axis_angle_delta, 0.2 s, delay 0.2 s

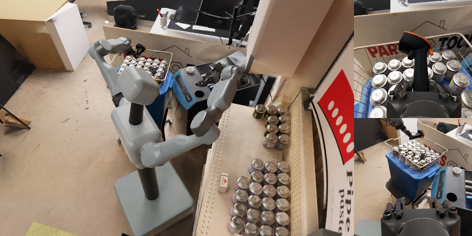R 457 85 235, -13 69 -71, 98 17 -1, 54. L 330 854 -42, 46 40 -79, 65 -76 -1, 38. Camera -179 -770 1267, 29 53 -80, 87 -49 0

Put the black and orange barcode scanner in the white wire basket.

right gripper: 5.4
left position: -0.2 0.3 -4.7; rotation: 0.11 0.29 0.95 2.6; gripper: 0.0
